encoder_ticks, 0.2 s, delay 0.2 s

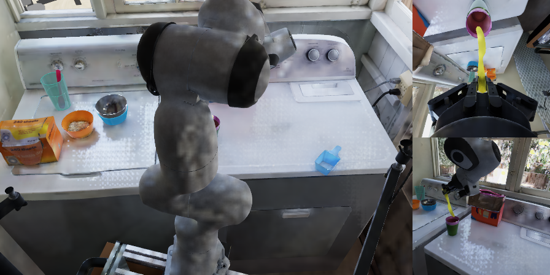R joints 1 -8 -11 -137 51 102 5, 428 111 260, -10 80 -59, -99 -12 1, 16. Camera -413 -142 959, 66 18 -73, 25 -97 -1
2059,1956,1928,487,2626,3210,2110,16

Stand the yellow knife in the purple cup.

2061,2050,1912,476,2689,3218,1998,0
